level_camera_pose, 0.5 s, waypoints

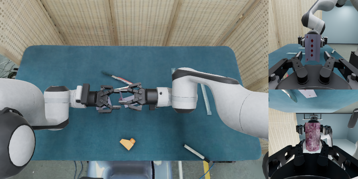R -42 672 235, -100 -1 0, 0 0 -100, 44. L -61 707 233, 100 1 0, 0 -2 -100, 66. Camera 856, 2 93 37, 100 -2 0
R490668309400499500500500400044 L485677308600501500500498400066

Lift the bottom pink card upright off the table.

L485676308600501500500500400066
